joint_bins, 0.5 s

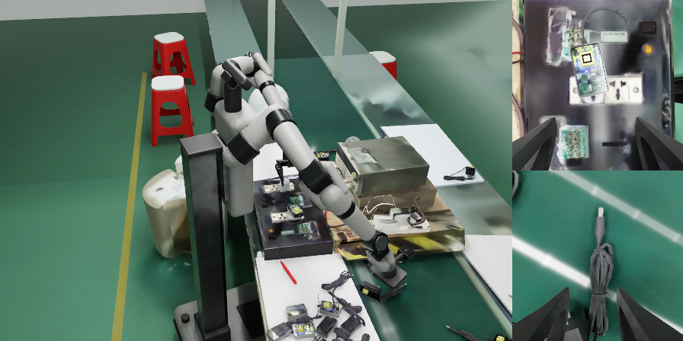R joints -40 75 -73 -68 65 11 -24, 384 -526 53, 37 9 -92, 24 -97 0, 39. L joints -76 41 -98 -134 40 38 -17, 237 -57 205, -14 -46 -88, -96 27 1, 64. Torso joints 705. Base. Camera -473 -1368 1277, 33 76 -56, 92 -39 0

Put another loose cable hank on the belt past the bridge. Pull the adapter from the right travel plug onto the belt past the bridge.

128 128 128 128 128 128 128 113 144 110 126 142 128 131 142 184 128 128 128 128
